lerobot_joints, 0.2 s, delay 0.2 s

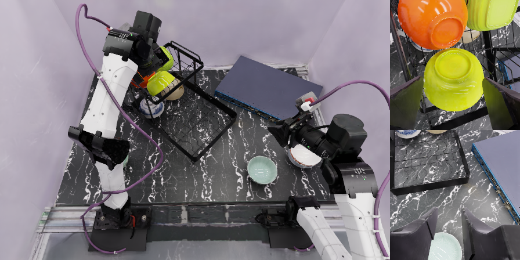R joints 3 35 47 -31 -32 -9, 223 -208 286, 79 56 -27, 58 -82 0, 31. L joints -22 114 141 -81 -27 -55, 427 189 322, 65 22 -73, 57 -77 27, 76. Camera -126 25 850, 51 2 -86, 0 -100 -2
{"right_j1.pos": 2.6, "right_j2.pos": 34.8, "right_j3.pos": 47.4, "right_j4.pos": -31.0, "right_j5.pos": -31.5, "right_j6.pos": -8.7, "right_grip.pos": 34, "left_j1.pos": -22.1, "left_j2.pos": 114.1, "left_j3.pos": 141.1, "left_j4.pos": -81.5, "left_j5.pos": -26.6, "left_j6.pos": -55.1, "left_grip.pos": 84}

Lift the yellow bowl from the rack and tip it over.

{"right_j1.pos": 2.6, "right_j2.pos": 34.8, "right_j3.pos": 47.4, "right_j4.pos": -31.0, "right_j5.pos": -31.5, "right_j6.pos": -8.7, "right_grip.pos": 33, "left_j1.pos": -21.6, "left_j2.pos": 113.4, "left_j3.pos": 138.5, "left_j4.pos": -79.2, "left_j5.pos": -26.5, "left_j6.pos": -54.6, "left_grip.pos": 79}
